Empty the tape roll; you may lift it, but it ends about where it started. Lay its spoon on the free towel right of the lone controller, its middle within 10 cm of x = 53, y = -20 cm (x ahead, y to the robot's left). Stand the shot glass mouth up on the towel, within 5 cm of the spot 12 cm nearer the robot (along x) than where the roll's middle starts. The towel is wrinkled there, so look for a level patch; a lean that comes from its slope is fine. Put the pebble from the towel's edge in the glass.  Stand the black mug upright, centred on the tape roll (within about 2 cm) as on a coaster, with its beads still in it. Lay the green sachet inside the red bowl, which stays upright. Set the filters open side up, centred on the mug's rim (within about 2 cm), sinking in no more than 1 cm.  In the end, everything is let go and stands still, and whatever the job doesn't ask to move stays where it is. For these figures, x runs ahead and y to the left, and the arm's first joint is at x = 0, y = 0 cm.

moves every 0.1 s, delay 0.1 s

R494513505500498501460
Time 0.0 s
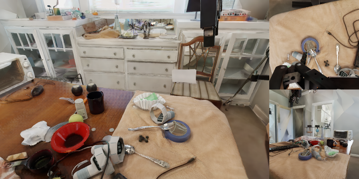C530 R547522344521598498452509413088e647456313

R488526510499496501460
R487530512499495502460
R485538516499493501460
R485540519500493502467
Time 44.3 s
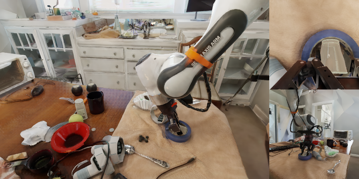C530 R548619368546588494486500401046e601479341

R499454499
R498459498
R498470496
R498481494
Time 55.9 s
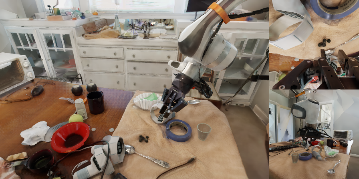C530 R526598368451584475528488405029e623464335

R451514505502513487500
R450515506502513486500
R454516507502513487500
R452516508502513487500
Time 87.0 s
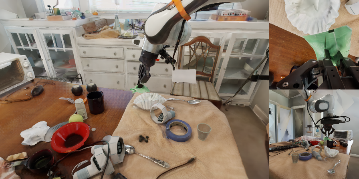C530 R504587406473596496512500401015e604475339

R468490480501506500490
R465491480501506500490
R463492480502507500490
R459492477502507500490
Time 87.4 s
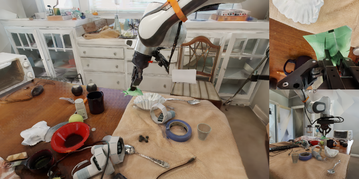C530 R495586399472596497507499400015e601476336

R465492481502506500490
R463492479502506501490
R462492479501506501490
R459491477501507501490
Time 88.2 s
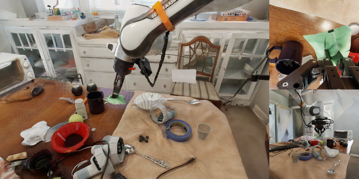C530 R476586384469595500498499400015e593482331

R463492481502506501490
R462492480502506501490
R461492479502507501490
R457491477502507501490
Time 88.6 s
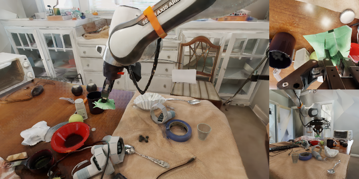C530 R467586376468595501494499400015e589486328

R463491481502506500490e485519494
R462493479502506500490
R462495478502507500490
R459495475501507500490
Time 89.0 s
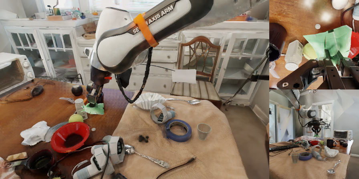C530 R456586370466594503489499401015e584491326

R465495478501506500490
R466503478501505500490
R468508481502505499490
R471512482502505499490
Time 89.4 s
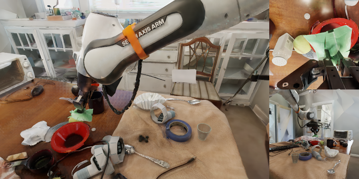C530 R447589363464593504484498401015e580498324

R474510485502505499490
R481510489502504499490
R486507494502503498490
R491505497503502498490
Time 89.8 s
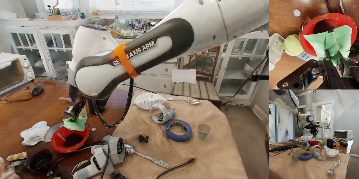C530 R441595358463593505482498402015e576506323

R493503499503502498490
R494501499503502499490
R495499500502502499490
R495498499502502499490
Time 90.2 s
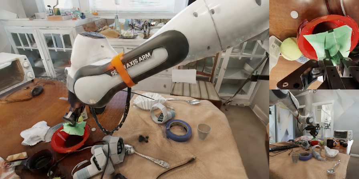C530 R440600358464593505481498402015e574510323

R494498499502502499490
R494497499
R494494500
R495492500
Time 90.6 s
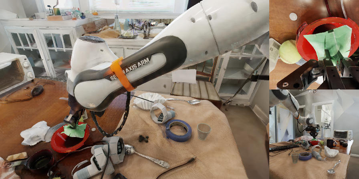C530 R440602357465593505481498402015e574512323

R495490500
R495489500
R495488500
R497490500
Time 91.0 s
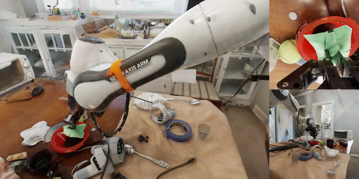C530 R439602358464593505480498402015e573512323

R500494499
R501498499
R502501498
R501502499
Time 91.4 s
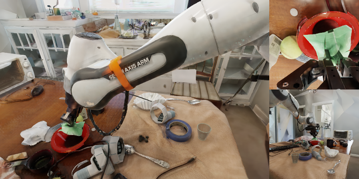C530 R438600358465593507479500402015e573513323

hold
hold
hold
hold
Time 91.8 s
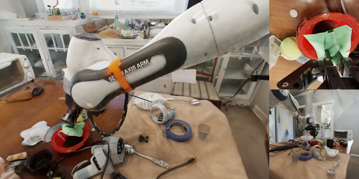C530 R438600357465593507479500402015e573513323

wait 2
R501504500
R501507500
R501510499
R500509499
R499509499
R498509499
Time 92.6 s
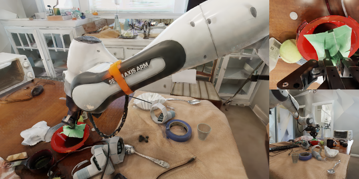C530 R439602357466594507479500402015e573514323

R498509499
R497508499
R496505499
R495503499
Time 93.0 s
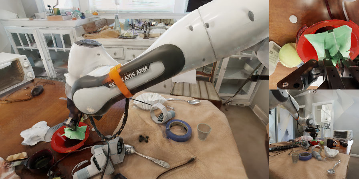C530 R440605357467594507479500402015e573515323

R495501499500500503490
R495500500500500503490
R495500500500500503490
R495500500500500503490
R496501499
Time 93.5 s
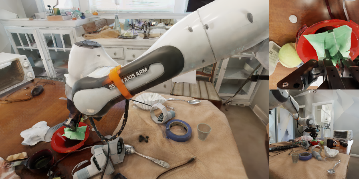C530 R439605358467594508479501402015e572515323

R498501498
R499501498
R500500498
hold
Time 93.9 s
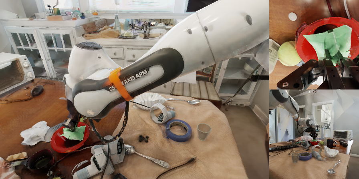C530 R438606357465593508480501402015e572516323

hold
hold
hold
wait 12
R501499500500499500523
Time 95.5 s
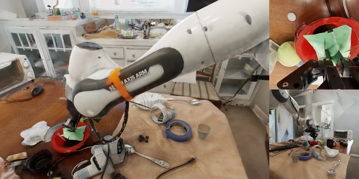C530 R438606357465593507479500402014e572516323

R501500500500499500523
R501500500500500500522
R501500500500500500513
hold
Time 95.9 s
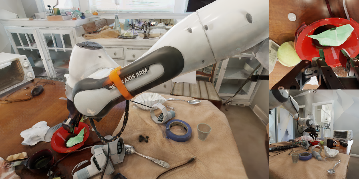C530 R439605357465593507480500402036e572515323

hold
hold
hold
hold
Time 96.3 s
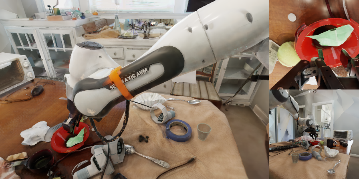C530 R439605357465593507480500402037e573515323

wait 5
R500484501
R500468503
R504458518500497501500
R510456533500494501500
R516468545500493500500
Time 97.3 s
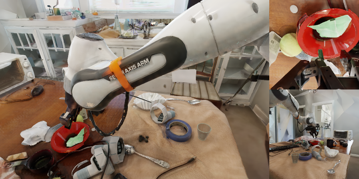C530 R437597359462592507481500402037e574512324

R519481549499492500500
R518492543499492500500
R516497540499492500500
R514498538499492501500
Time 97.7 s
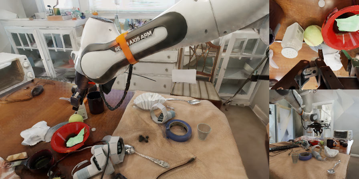C530 R441590375459591505489501401037e577507331

R512497536499492501500
R512496538499492501500
R511495537499493501500
R509494534499493501500
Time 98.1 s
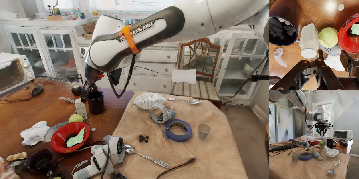C530 R445589387457590503496501400037e579506337

R506495527498494501500
R504497522498495501500
R502499518498496500500
R501501515499496500500
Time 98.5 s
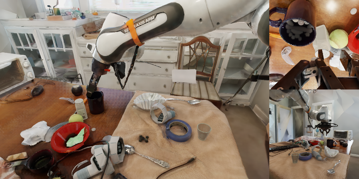C530 R448588396455589500502501400037e581506342

R499502514499497500500
R498503513
R498504513499498500500
R498505513
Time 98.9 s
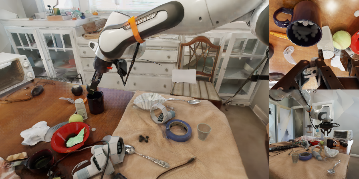C530 R449587399455589499504501400037e581506344

R498506513499498500500
R497506512
R496505509
R495505507
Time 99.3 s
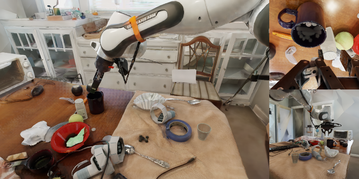C530 R450588401454589499506501400037e582507346

R495504505
R495504504
R495505504
R496505504
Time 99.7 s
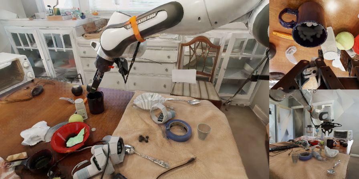C530 R450588402454589498506501400037e582507346

R495502505
R494498506
R493493504
R494491502
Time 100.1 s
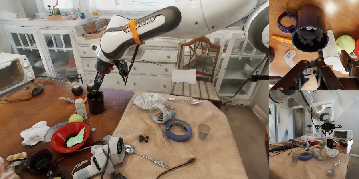C530 R450591402456590497506500400037e581510347

R497493500
R499496500
hold
R502501499
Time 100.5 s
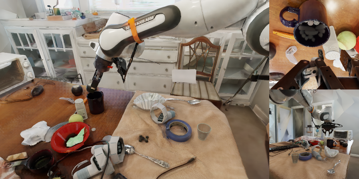C530 R449588403454589497507500400037e581511347

R502502499
R502502499
R502501499
hold
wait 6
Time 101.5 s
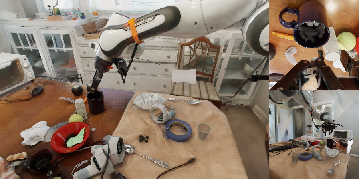C530 R449589403455589497506500400037e581511347

hold
hold
R501498501
R501498501
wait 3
